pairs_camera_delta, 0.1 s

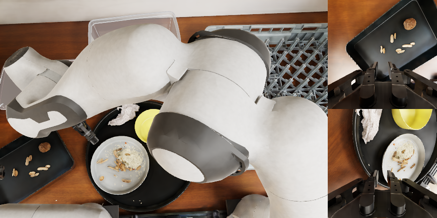R -226 86 839, 31 62 72, 64 42 -64, 21. L -476 184 760, 0 37 93, 100 0 0, 23. Camera 889, 0 -37 -93

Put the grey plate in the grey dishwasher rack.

R: position x=+14 y=+14 z=+26 rotation rx=+0.2 ry=-0.1 rz=-0.1 | L: position x=+0 y=+0 z=+0 rotation rx=+0.0 ry=-0.1 rz=+0.0 grip=-1
